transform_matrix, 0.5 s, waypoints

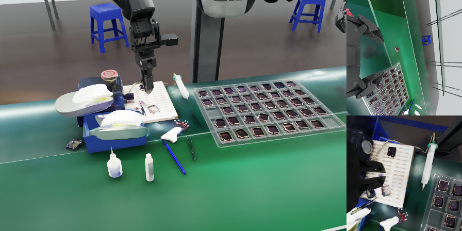R 196 -370 57, -1 1 -100, 97 24 -1, 11. L 267 459 247, 76 -28 -59, -36 -93 -2, 92. Camera 1150 -482 650, -78 18 -60, 22 98 0
right matrix: -0.240 0.971 -0.014 0.196 0.971 0.240 0.009 -0.370 0.012 -0.011 -1.000 0.057; gripper: 0.011
left matrix: 0.546 -0.362 0.756 0.267 -0.233 -0.932 -0.278 0.459 0.805 -0.024 -0.593 0.247; gripper: 0.092

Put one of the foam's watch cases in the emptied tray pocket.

right matrix: -0.398 0.917 -0.003 0.285 0.917 0.398 0.002 -0.355 0.003 -0.002 -1.000 0.058; gripper: 0.012
